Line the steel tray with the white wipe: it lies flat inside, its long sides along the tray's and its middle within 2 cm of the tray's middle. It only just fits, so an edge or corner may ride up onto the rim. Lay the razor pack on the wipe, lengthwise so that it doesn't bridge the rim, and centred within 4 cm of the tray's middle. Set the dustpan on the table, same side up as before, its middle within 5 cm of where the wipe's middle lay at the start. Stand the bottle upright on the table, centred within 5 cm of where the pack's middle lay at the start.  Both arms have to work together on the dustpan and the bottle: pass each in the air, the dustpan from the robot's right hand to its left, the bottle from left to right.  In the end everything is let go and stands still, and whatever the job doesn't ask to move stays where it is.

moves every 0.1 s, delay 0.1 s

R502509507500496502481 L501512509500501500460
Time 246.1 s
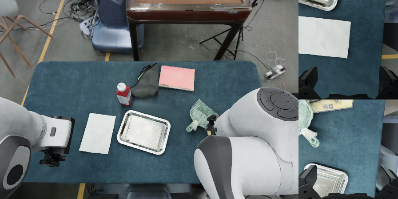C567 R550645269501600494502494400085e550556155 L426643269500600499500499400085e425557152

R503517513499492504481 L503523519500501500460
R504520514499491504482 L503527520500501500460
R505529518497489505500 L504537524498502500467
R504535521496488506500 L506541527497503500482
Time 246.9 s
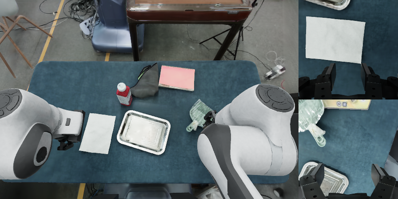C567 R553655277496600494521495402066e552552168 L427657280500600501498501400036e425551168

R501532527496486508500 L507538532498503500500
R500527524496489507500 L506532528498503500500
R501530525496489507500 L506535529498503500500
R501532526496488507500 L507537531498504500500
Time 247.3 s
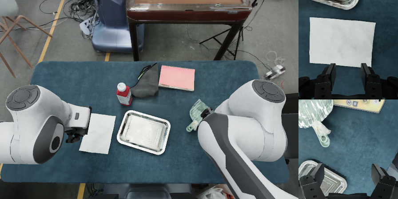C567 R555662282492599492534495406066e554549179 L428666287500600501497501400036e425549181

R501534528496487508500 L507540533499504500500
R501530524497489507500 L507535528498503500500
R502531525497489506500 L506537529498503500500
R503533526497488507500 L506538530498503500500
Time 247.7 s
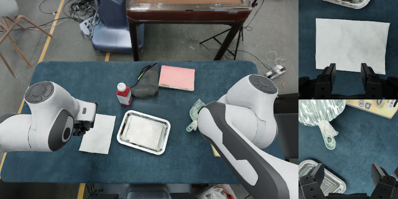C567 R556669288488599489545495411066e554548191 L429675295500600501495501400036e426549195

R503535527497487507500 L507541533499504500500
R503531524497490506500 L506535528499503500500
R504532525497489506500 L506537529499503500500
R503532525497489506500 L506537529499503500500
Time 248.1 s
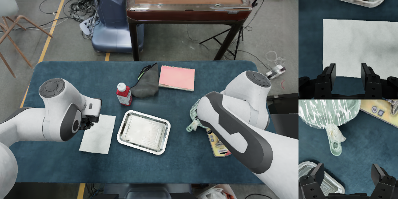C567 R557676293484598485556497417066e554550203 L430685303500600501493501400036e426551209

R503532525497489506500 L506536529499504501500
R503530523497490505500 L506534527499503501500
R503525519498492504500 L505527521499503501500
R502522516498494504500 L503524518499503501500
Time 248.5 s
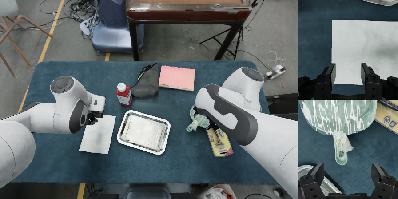C567 R558683299482597482565498424066e553552214 L431693309501600500492500400036e427555220

R502518513498495504500 L502520516500503501500
R502516511498496504500 L502517514500503501500
R502514510498496503500 L502516513500503501500
R502514508498497503500 L502515511500503501500
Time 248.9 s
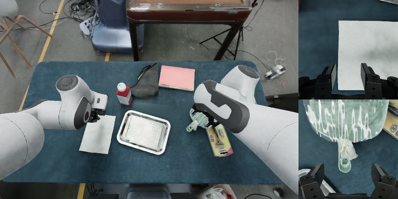C567 R558687302481596480569499428066e552554220 L432698313501600500492500400036e427558226

R502513507498497503500 L501514510
R502513507498497504500 L501514510
R502513507498497504500 L501514510
R502512506498498504500 L501513509
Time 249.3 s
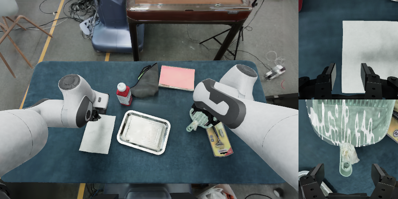C567 R558689303481596480572499430066e552555223 L432700315501600500491500400036e427559229

R502510504498499503500 L501511507
R501509503498500503500 L501509505
R501508502498500503500 L501507504
R500507502498500503500 L501506503
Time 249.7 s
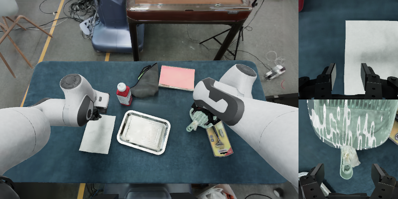C567 R558690304481596479573500431066e552556225 L432702316501600500491500400036e427560231

R501507502498500503500 L501505502
R501507502 L500504502
R502505502 L500503501
R501503501
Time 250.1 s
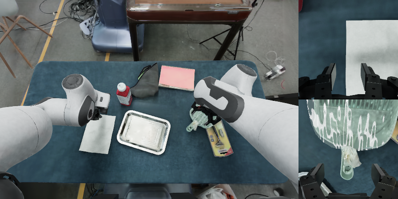C567 R558691305479595478573500431066e552557226 L432703317500600500489500401036e427561232

hold
hold
R499497499
R499498499
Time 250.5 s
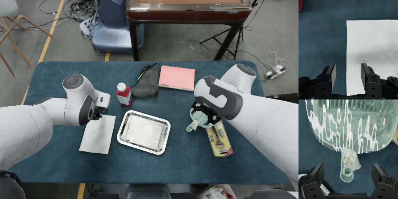C567 R559692305478595477573500431066e552558228 L432703317500600500489500401036e427562233

R499498499
R499498499
R499498499
R499498499
R499498499
R499498499
R499498499
R499498499
R499498499
R499498498
R499499498
R499500498
R499500498
R499501498
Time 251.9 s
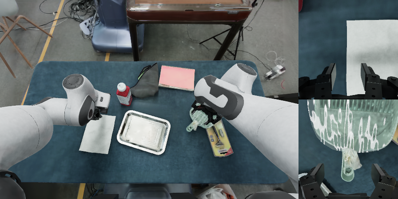C567 R559691305478595478573500431066e552557227 L432703317500600500489500401036e427562233

R499501498
R497511496 L499509499
R494520494 L499518500
R492528494 L498526500
R492531495 L498530500
R494531498 L498531500
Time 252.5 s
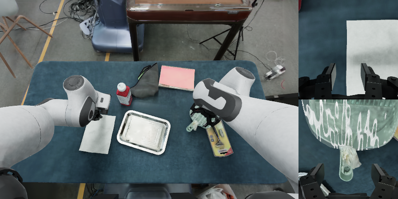C567 R557694302477595477572501431066e552557228 L432706317500600500489500401036e427562234

R496527501 L498525501
R498524504 L498518502
R498522505 L498511504
R498521505 L498507505
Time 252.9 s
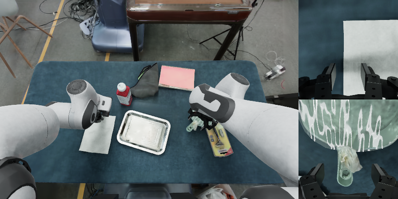C567 R555699300477595477572500431066e551558230 L432711316500600500489500401036e427565237

R498521505 L498506505
R498521504 L498506505
R498521504 L498506504
R499519504 L498506504
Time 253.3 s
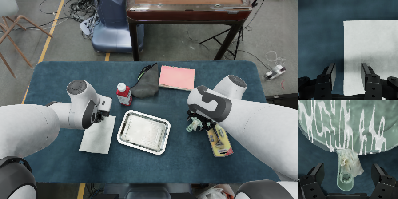C567 R555702300477595477572500431066e551559231 L432711316500600500489500401036e427565238

R500516505 L498506503
R500513506 L498504503
R500512506 L499502502
R500511506
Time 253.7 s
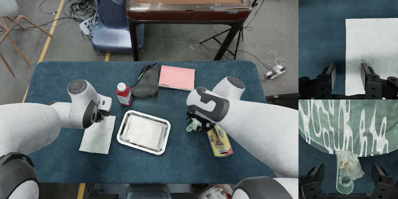C567 R554704300478595477572500431066e551560232 L432713317500600500489500401036e427566239

R500510505 L500499500500500500464
R501508504 L500498499500500500464
R501504504500500499460 L500498498500500500465
R501501505500501500460 L500498498500500500480
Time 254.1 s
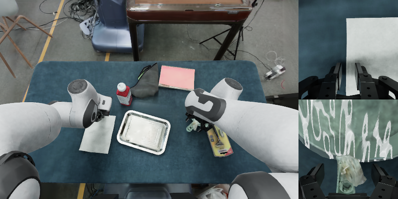C567 R554707300479595478572500431065e551561234 L432713318500600500489500401014e427566240

R500498505500501500460 L500498498500500500491
R500497504500501500460 L500498498500500500491
R500498501500500500464 L500498498500500500491
R500499499499500500477 L500498498
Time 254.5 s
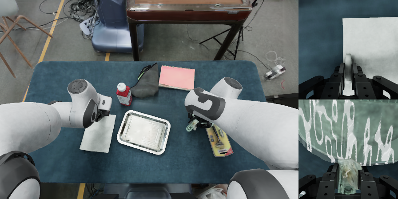C567 R555707301479595478572500431023e550562235 L432713318500600500489500401009e427566240

R500499498499500500478 L500498498
R500499498499500500478 L500498498
R500499498499500500478 L500498498
L500498498
L500498498
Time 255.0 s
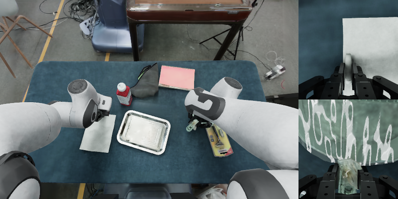C567 R554707301479595478572500431022e550562235 L432713318500600500489500401009e427566239

L500498498
L500499498
L500499498
hold
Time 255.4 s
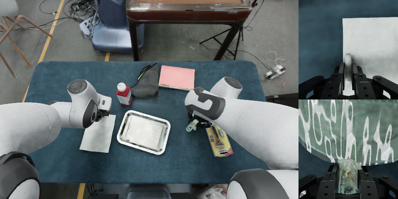C567 R554707301478595478572500431022e550562235 L432713318500600500489500401009e427566239

hold
hold
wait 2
R501483500 L499484494
R501466500 L498468487
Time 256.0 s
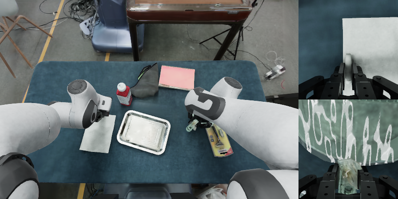C567 R554707301478595477572500431022e551561234 L432713317500600500489500401009e427565238

R501463500500506500490 L498455482500503500491
R502464500501512499490 L497447478499506500491
R502473498502513499490 L498452479499507500491
R502480495502517499490 L499458481499513500491
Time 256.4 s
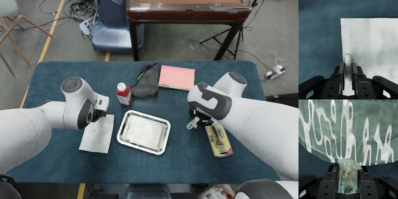C567 R554699303477595478567499426022e551559231 L431702314499600500487500401009e427560230

R500484493501520500490 L500464484499519499491
R498485492502524501490 L501467486499524499491
R497483493503526501490 L502468487499526499491
R497481494504527501490 L503467487499527499491
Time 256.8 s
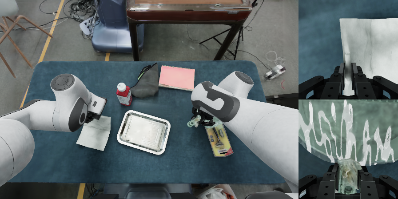C567 R555696303474595482551497414022e552557227 L430690310499600500468500405009e426554218

R497479494504527501490 L503465486500527499491
R497478494504527501490 L504464486500527499491
R497477495504527501490 L504464485500527499491
R497479495504527501490 L504463484499528499491
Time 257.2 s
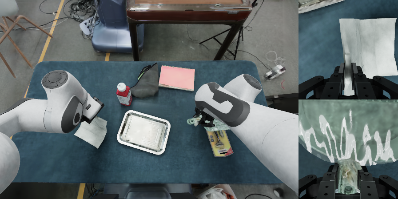C567 R555691303471595489526497403022e552555222 L430680307499600500443499418009e426551209

R497481494504527501490 L504462484499528498491
R497485494504527501490 L506461484499527498491
R497488493504527501490 L508460484499527498491
R497491493504525501490 L510462485500527498491
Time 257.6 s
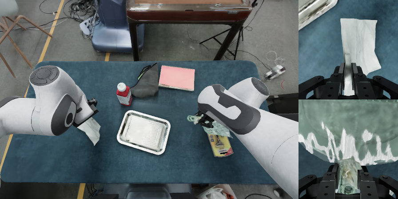C567 R555687303469595498499497400022e553553216 L430669303498600500422498437009e426549199

R497494493504522501490 L513464486500528497491
R496495494504515500490 L517469488499528497491
R495495495504509500490 L520474489499528497491
R494495496504505500490 L522479493499528497491
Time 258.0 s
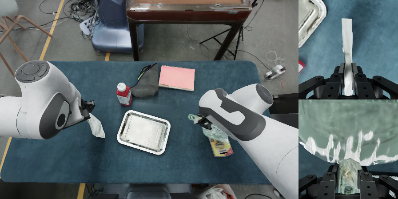C567 R556687303470595504480498402022e553552213 L431659299497600501408497461009e426548190

R494495496504503501490 L523483496499528497491
R494495496504502501490 L525488499498528496491
R494495496503502500490 L526491501498528496491
R495495496503501500490 L528495504498527496491
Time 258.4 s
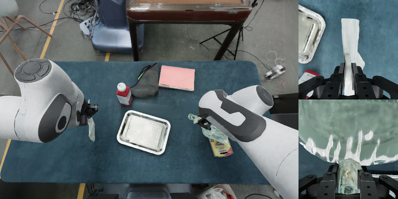C567 R555686303469595506477499403022e553551212 L435654298497600501401497488009e426548186

R496496496 L531498506498527497491
R498497498 L534502507498528497491
L536506508498528497491
L541515507498520497491
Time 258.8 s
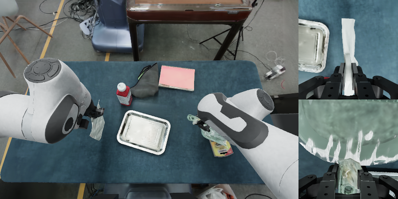C567 R554685301469595508476501403022e553551209 L441654298497600502401497516009e426548186

R501502502 L546522507498512497491
R501502502 L548527507498506497491
R501502502 L550532503498503497491
R501502502 L550535500498501496491
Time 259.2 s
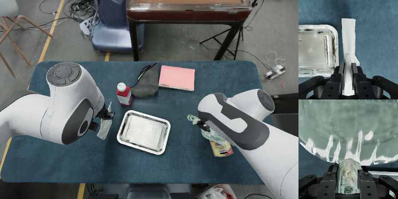C567 R554685301469595509476501403022e553550208 L451658298497600502405496530009e427548189

R501502502 L548535498498499496491
R501502502 L547536496498499496491
R501502502 L547537496498498496491
R501502502 L547536496498498496491
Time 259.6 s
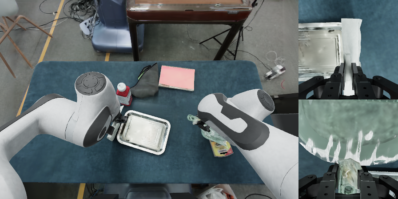C567 R554685301469595509476501403022e553550208 L462667296497600502405496531009e430549196

R501502502 L547536496498498496491
R501502502 L548537497498498497491
R501502502 L547537498498498497491
R501502502 L547538498498499497491
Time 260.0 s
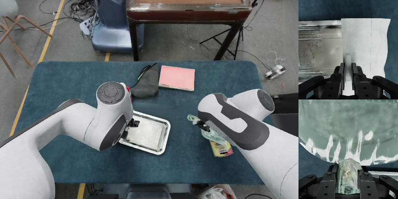C567 R554685301469595509476501403022e553550208 L472676294498600501405498531009e433550203

R501502502 L547538500
R501501502 L546537502
L546537503
L547538502
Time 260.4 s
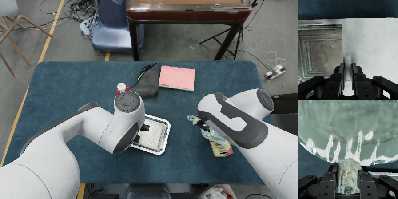C567 R554685302469595508476501403022e553551209 L483686292499600501405499531009e437552210

L546537502
L547538500
L547539498
L546538497
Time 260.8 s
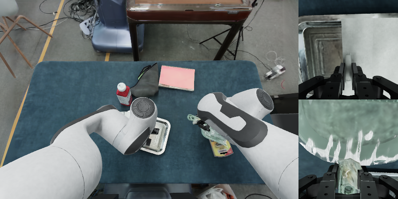C567 R554685302470595508476501403022e553551210 L493695290499600501405499531009e442556218

L543535497
L539531498
L534526500
L529521502
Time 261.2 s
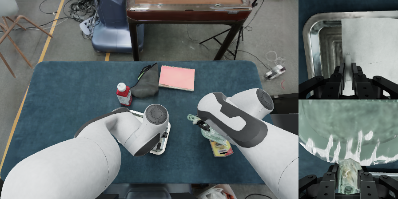C567 R554685302470595508476501403022e553551210 L503703288500600500405500531009e447560225

L525517503
L522515503
L520514503
L519514503
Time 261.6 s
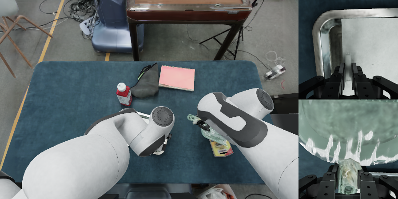C567 R554685302470595508476501403022e553551210 L508706287500600500405500531009e449562227

L519514502
L519514502
L519514502
L516513503
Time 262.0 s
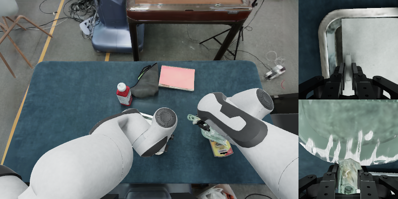C567 R554685302470595508476501403022e553551210 L510707286500600500405500531009e451563228

L514512504
L511511505
L510510506
L510509506
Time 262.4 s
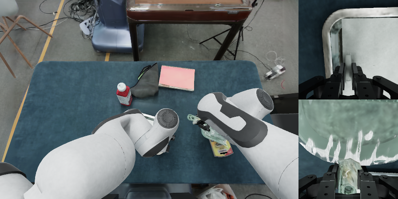C567 R554685302470595508476501403022e553551210 L511708286500600500405500531009e452564229

L510509506
L509509505
L507507503
L504505501
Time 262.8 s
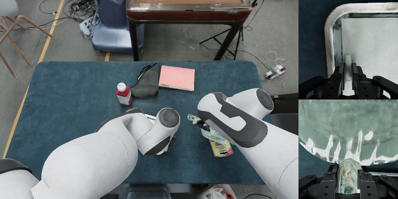C567 R554685302470595508476501403022e553551210 L513709287500600500405500530009e453566230

L501501501
L499498500
L498496500
L498496499
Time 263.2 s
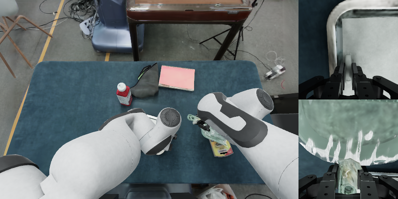C567 R554685302470595508476501403022e553551210 L514711288500600499405500530009e454567232

L498496499
L498496499
L498496499
L498496499
L498497498
L497498498
L497499497
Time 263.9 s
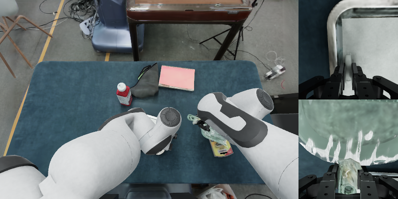C567 R554685302469595508476501403022e553551210 L514710288501600500405501530009e454567231

L497500497
L497500497
L498500498
hold
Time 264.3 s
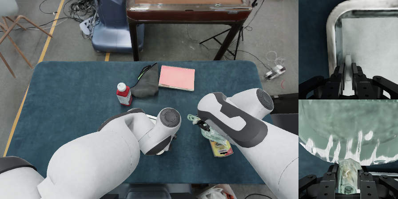C567 R554685302469595508476501403022e553551210 L514710287500600500405500530009e454566231

hold
hold
hold
L500500501500500500515
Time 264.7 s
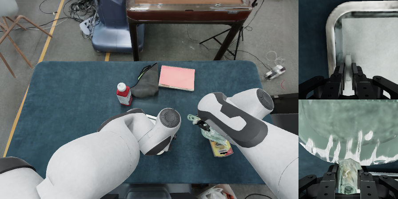C567 R554685302469595508476501403022e553551210 L514710287500600500405500530009e454566231

L500500501500500500515
L500500501500500500515
L500500501500500500507
L498487501499498500536
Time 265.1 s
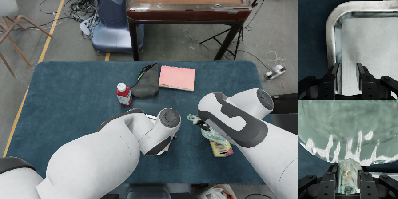C567 R554685302469595508476501403022e553551210 L514710287500600500405500530024e453566230

L495475502498496499536
L492472502495489497535
L491474501491483495523
L489480499488479493511
